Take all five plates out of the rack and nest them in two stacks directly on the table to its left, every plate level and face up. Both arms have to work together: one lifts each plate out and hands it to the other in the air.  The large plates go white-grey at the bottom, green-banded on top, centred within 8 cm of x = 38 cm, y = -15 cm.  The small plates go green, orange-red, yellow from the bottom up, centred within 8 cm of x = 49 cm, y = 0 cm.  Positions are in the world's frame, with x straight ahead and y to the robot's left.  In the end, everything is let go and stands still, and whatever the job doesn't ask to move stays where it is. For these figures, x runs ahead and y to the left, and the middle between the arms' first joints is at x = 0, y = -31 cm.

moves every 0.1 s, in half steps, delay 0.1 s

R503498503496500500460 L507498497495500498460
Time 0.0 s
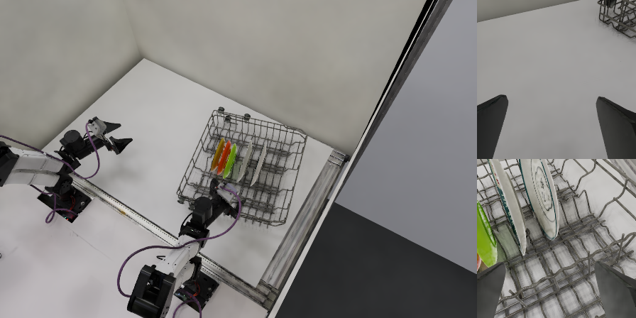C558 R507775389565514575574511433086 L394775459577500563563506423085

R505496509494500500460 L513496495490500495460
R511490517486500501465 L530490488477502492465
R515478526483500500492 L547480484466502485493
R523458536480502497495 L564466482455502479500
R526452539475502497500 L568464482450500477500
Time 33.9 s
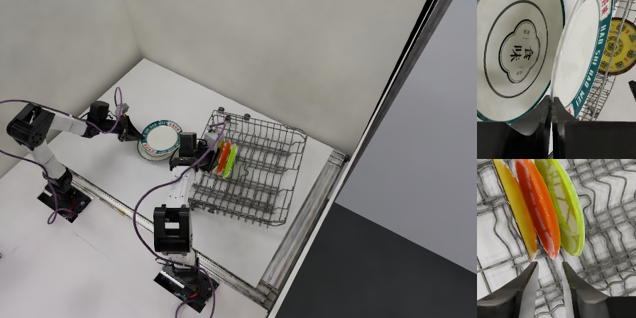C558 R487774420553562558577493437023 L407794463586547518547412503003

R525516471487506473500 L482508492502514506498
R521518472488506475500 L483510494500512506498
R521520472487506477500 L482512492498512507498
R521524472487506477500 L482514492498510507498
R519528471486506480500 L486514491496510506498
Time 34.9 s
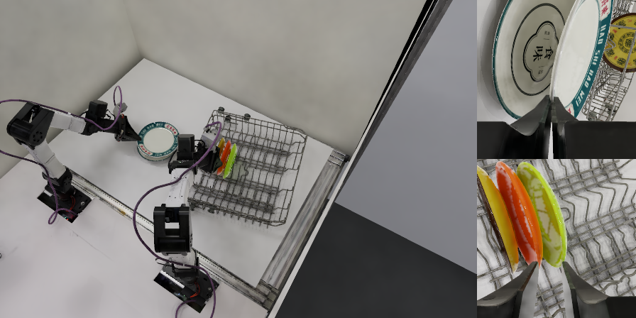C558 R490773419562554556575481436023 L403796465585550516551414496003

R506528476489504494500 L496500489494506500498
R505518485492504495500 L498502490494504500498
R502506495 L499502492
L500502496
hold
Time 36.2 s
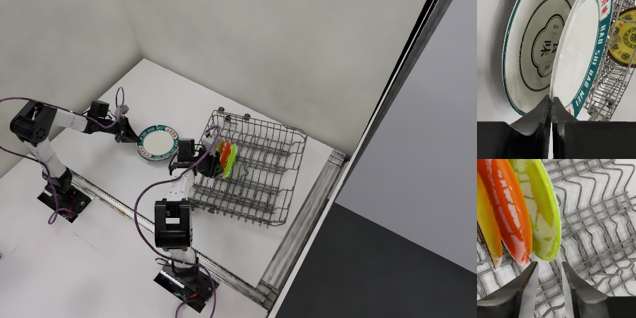C558 R493782416566558547571471436023 L403800465585552511553415500003

R546510529498512501500 L500528517498502501498
R536502527501510502500 L502518510
R528496523503508501500 L502510506500502500498
R520488518504504500493 L501506504
R514484514505504502493 L500506504
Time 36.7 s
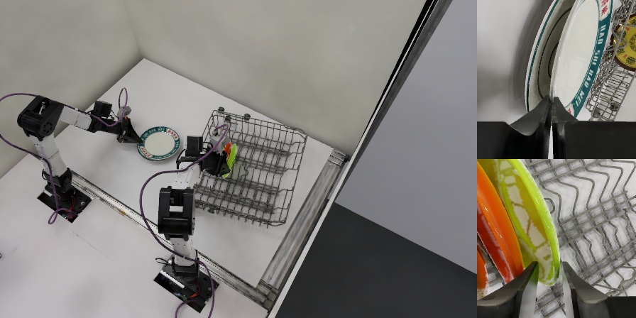C558 R498786419568560542568468434022 L403804467585553508553415502003

R511482513505502502494 L499506503
R511484513505502502500 L498506501
R511486511505502502500 L498506501
R511486511 L498506501
R504486509504500500492 L498506501
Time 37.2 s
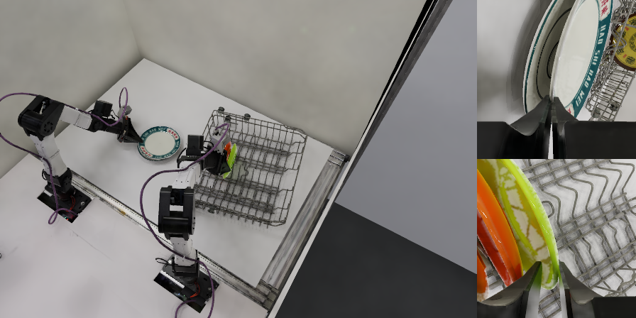C558 R499785420569559542567469433016 L403804467585553508553415501003

R495490508504498500492 L498506501
R489498504503496501486 L498504501501498502514
R493500503501498502491 L498504501501498502512
R493500503501498502495 L498504501501498502511
R493498503501498502495 L498504501
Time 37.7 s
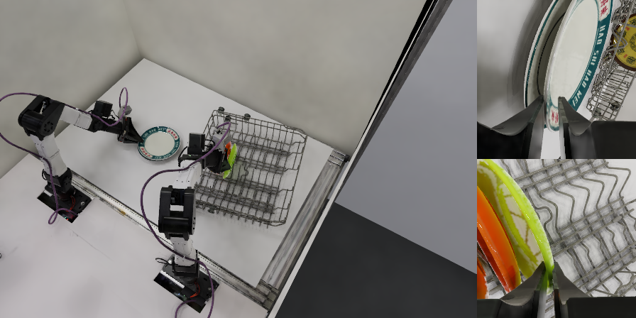C558 R500784420569559542567470432005 L403804467585553508553415501015

R494498502501498502495 L498504501
R494498502 L498504501
R494492500503498501495 L493500498
R493486498504498500495 L490498497500496500500
R497464493511498500495 L483492496502494499500
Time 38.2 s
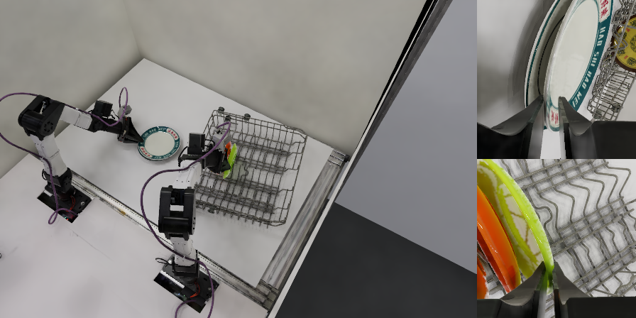C558 R500784420569559542567470432005 L403804467584553509553415501015

R501442485517500500495 L476488494502492499500
R506414476525502499495 L469476497506490498500
R512394472533504498495 L466464500509488496500
R516404470532504498495 L468466500509490496500
R528418472527504504495 L479468495504490494526
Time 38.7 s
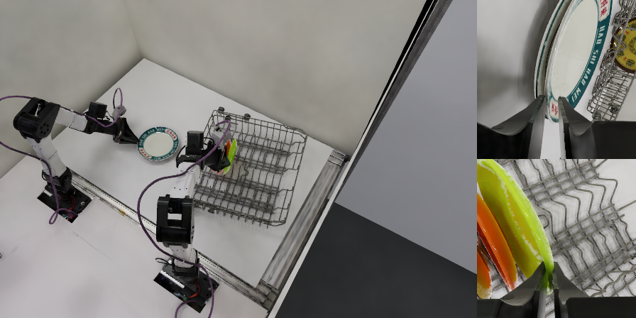C558 R500770419569553549567478429005 L397802467584552515552415503015

R541432473524504512495 L488470492499492492526
R547436477522502517495 L492472486494492490519
R548418492529500525495 L505456479487488484500
R544392509541496529495 L516442475483488479500
R522392530546492536495 L532426466482486475500
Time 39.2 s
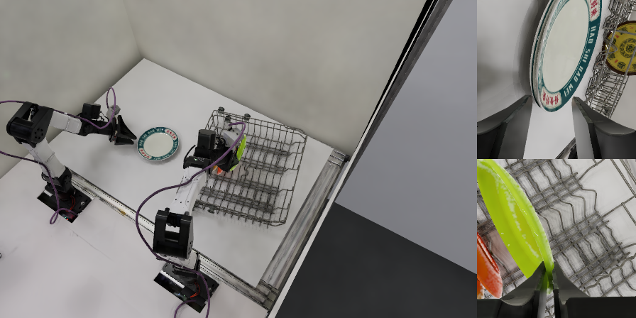C558 R510760415566554552565492425005 L396798465585549520549413507040

R498408539546488542495 L546420465481488473500
R459440555538484547495 L559420458479490474500
R431470566531480552495 L563426463480488476500
R415502569520482552495 L559436470481486479500
R408524568511484551495 L555444476483486483500
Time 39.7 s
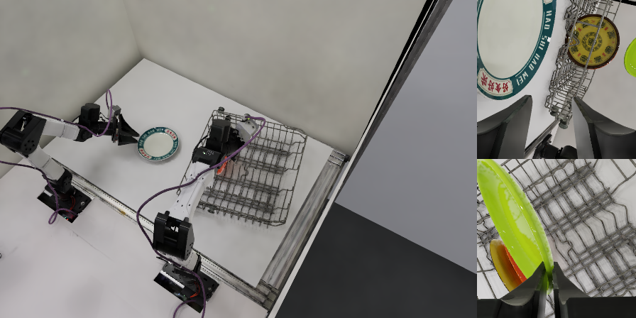C558 R508749423550557565566524429005 L405786458590539520536408517040

R411526558509486546495 L548454486486486486500
R410520556508486542495 L545458489489486489500
R414516555509490539495 L546460491492486490500
R413514558509490539495 L548458490494488490500
R409520557509490539495 L551456493496488489500
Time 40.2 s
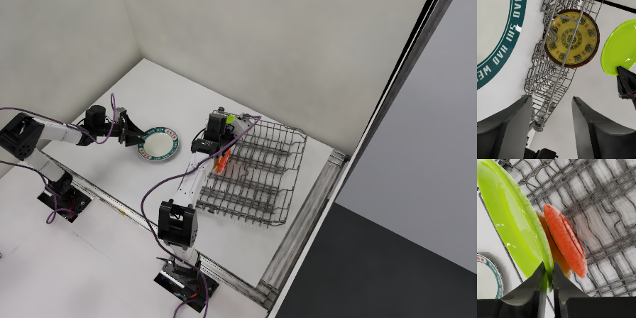C558 R494757432530568567564538433005 L414781454591536521531408524040

R410526555507490540495 L553454499498488488500
R412526554505492541495 L556450502499488487500
R413522553505492541495 L560450506499490487500
R421518550506494538495 L559456507500490489500
R429512543507494534495 L552466508499490492500
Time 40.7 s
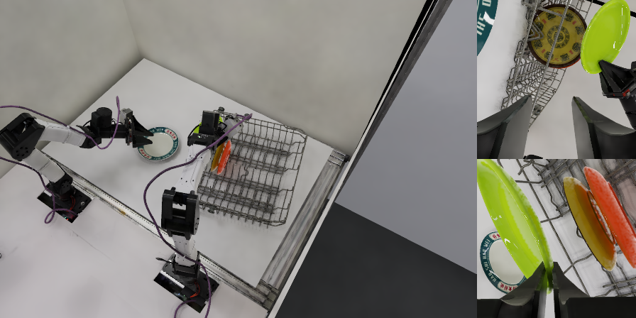C558 R479766439511575566557549434005 L423776452592533522526407526040

R440506538509496529495 L543472507499492492500
R453494533511496523495 L533472508499492492500
R461488532512496521495 L532472511499492492500
R466486535514496520495 L531472509502494493500
R468488534514496520495 L533472507502496493500
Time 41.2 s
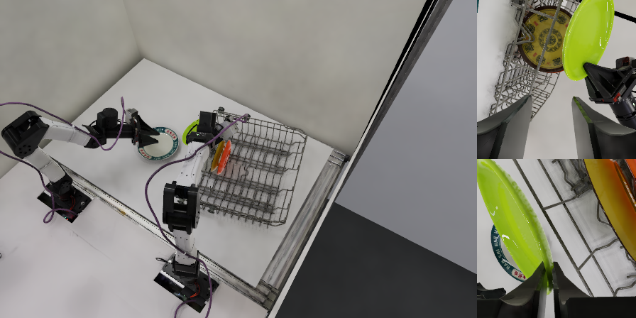C558 R473771441502577564550554433005 L428775452591532524525407528040

R468488534515496518495 L532474505502496493500
R470488533515496518495 L529476504502496493500
R470488533515496516495 L529476504502496493500
R469492529513494516495 L529474504502496493500
R473494525512494515495 L524474506502496493500
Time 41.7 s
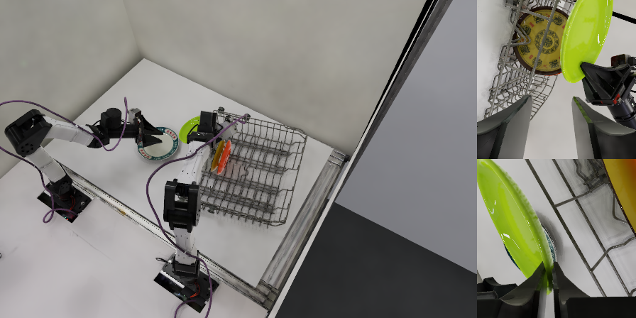C558 R470772444496576565546559434005 L432775452591532525525407528040

R476490522511496511495 L519474505502496493500
R481486518512496508495 L515476505500496494500
R483486517511496506495 L513478506500498494500
R483486517510496505495 L514478503500498494500
R485488517510496505495 L512478504500498494500
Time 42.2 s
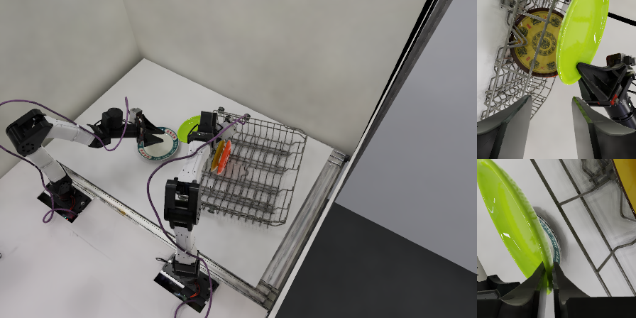C558 R469772445493575566545561435005 L433774452591531526524407529040

R486490514508496505495 L511482502500498496500
R490494508506498504495 L507486502
R495498504 L503494501
hold
R499506496
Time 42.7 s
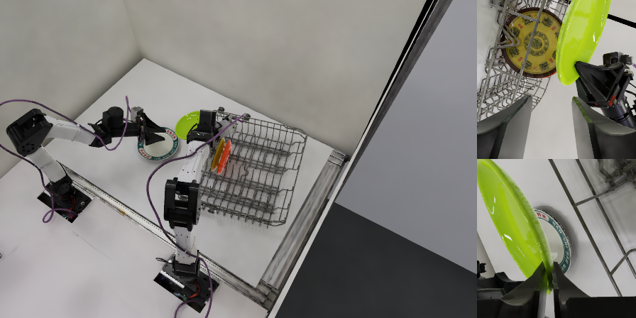C558 R467770447491571570544566439005 L435772452592529526522407529040

R500508496
R500508496
R500506496
R500508496
R500506496
R500506496
R501504497
hold
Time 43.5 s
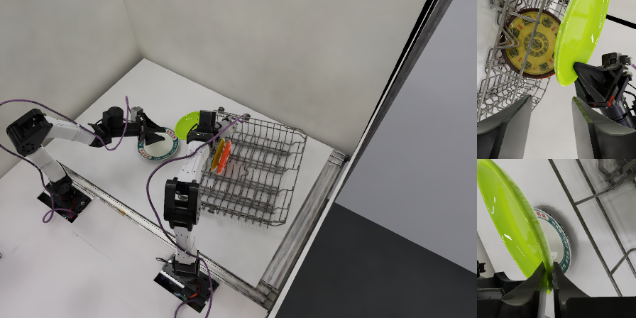C558 R467770447491572569544565438005 L435772453592529527522407529040

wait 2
L514502503500502500500
L526506507
L546510512498506501500
L560514517498506501500
L563514518498506501500
L560514515498506501500
L545512510
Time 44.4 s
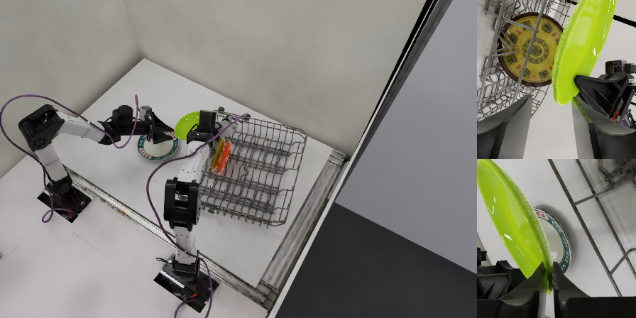C558 R467770447491572569544565438005 L444774455592530523523407529040

L533508508
L519506505500502500460
L512504504500502500460
L508502503500502500473
L505502502
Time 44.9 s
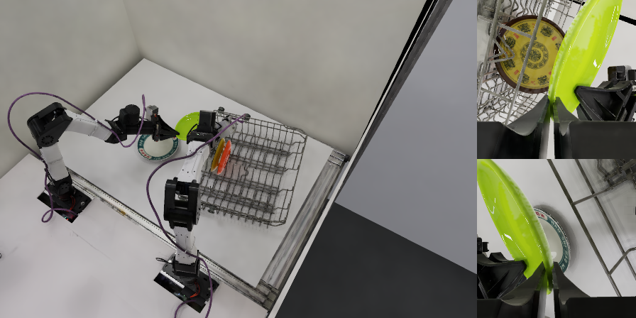C558 R467770447491572569544565438005 L448775456593530522524407529005

L505502502
L506502504
R500500500500500500519 L506502504
R500498500500500500519 L503502503
R497498499500498500518
hold
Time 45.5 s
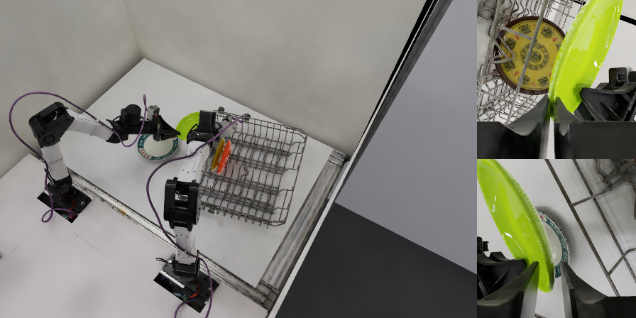C558 R467771447492572569544565438022 L449776456593531521524407529005

hold
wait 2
R501490491502500499500
R502482482504500499500
R505470470503502492500 L494498511501498502496
R507456457506502487500 L486498520
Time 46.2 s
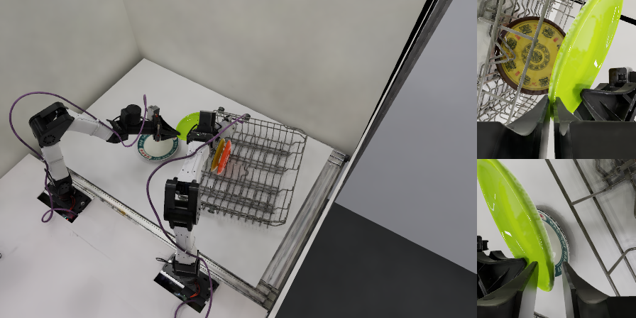C558 R467772446491573568544564437023 L449776456593531521525407529005

R512450459504502473500 L467504543501494504496
R516458464502500461500 L452506558502492506496
R518478474497500460500 L451506556502492506496
R524498473492502458500 L444510550500494506496
R532500472490504457500 L440514538501496508496
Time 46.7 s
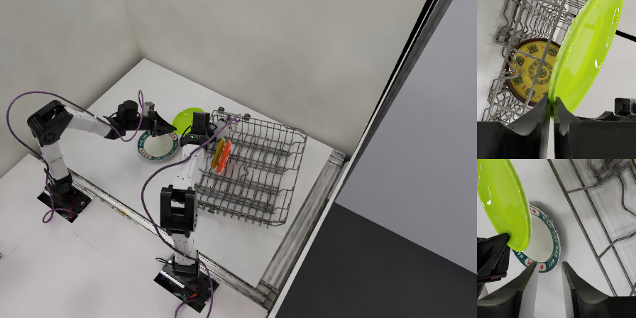C558 R466768441500574567553557437023 L442779466589535528526408530005

R535496474492504458500 L435516536500498506496
R535494469491502456500 L425520540501496508496
R538492466493502454500 L419524536502496510496
R539492463493502454500 L425524527500498511496
R540494459493504454500 L424526525500498511496
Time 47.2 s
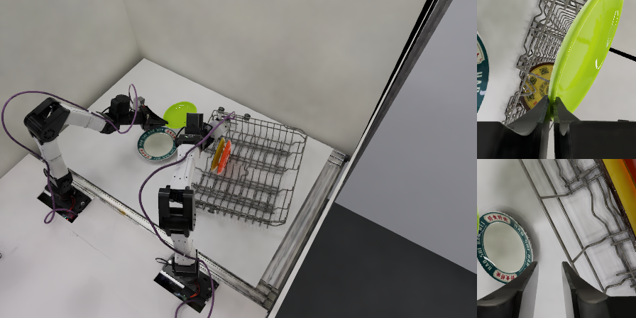C558 R469771437515577562564540435023 L430783477585540534530410531005

R541496456492504452500 L422528526502498510496
R542496458493504454500 L425528523502498510496
R544496459493504454500 L421530524500498511496
R545494461493504454500 L421532524500498511496
R544492464494504453500 L426532520500498511496
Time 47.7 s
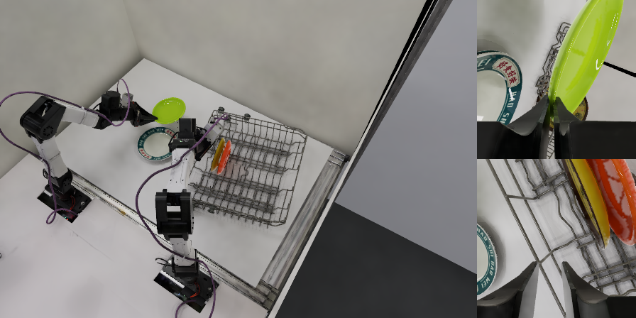C558 R473774430531576557571521433023 L417787487580544541534411530005

R544490465496504452500 L425536523500498511496
R545486467496504452500 L424542521498498511496
R545484472497504454500 L430544519498498511496
R546482474498504451500 L427550522496498512496
R544484474499504453500 L433552520496498512496
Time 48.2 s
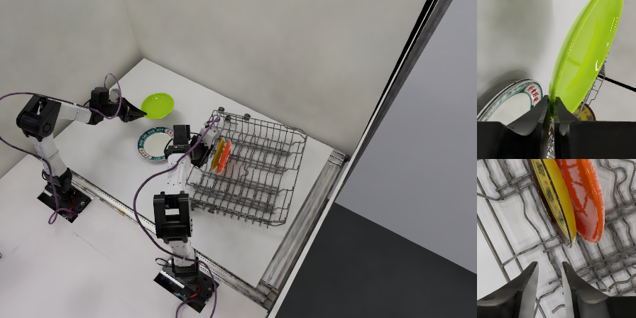C558 R477778425546572552575500434023 L403791496573548548538412529005

R542482475498504456500 L438548518495500510496
R538476481501506463500 L453534512497502508496
R538472487502506467500 L465524509500502504496
R534474489504506471500 L473518508499504503496
R530476488502506473500 L475516508499504503496
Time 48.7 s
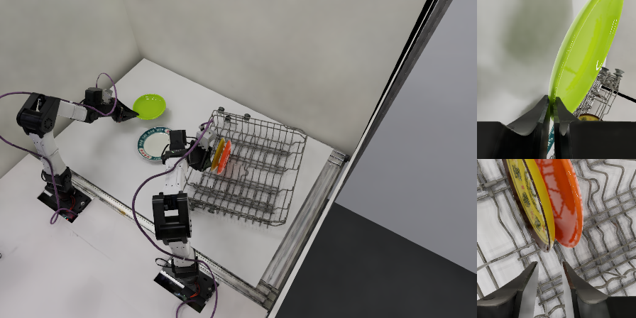C558 R480779422557565550574485435023 L393798500568553551543415530005

R528476489503504475500 L477516507
R524476491504504477500 L480514504498502501496
R524478491503504480500 L483512500
R522476491503506480500 L485512499
R522476491503506480500 L484512502496502500496
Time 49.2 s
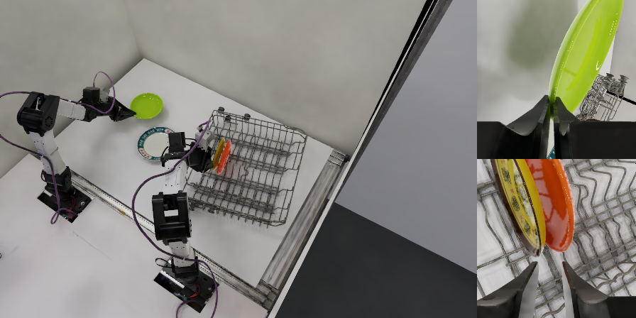C558 R482780421561562549573478436023 L389799503566554552545416529005

R522478489504506481500 L484512502
R520480490502506484500 L489510498
R520482490503506486500 L493508494
R519478493504506488500 L496508491495504498496
R517480493504506488500 L498506490494504496496
